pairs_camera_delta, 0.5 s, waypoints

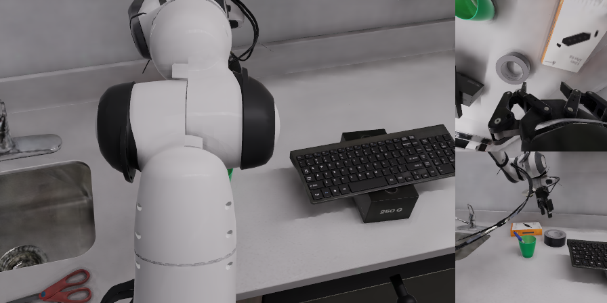R -17 -168 1199, 19 59 78, -70 -48 53, 82. Camera 874, 1 -69 -72

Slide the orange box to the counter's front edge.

position x=-25 y=+8 z=+56 rotation rx=+1.7 ry=+0.6 rz=+11.6 grip=-1
